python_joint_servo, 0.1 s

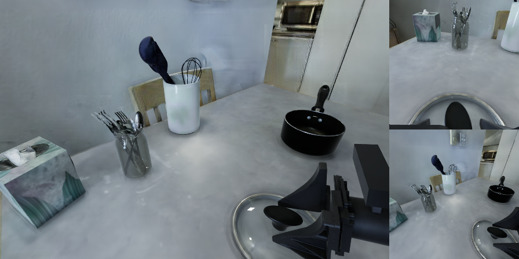R joints 29 121 45 61 7 1, 447 222 47, 90 35 -25, 37 -93 1, 74. Camera 393 475 373, 64 -56 -52, -67 -75 -2
arm.servo_j([0.502, 2.104, 0.791, 1.059, 0.125, 0.025])
arm.gripper.move(0.074)

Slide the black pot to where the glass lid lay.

arm.servo_j([0.496, 2.047, 0.794, 1.001, 0.120, 0.020])
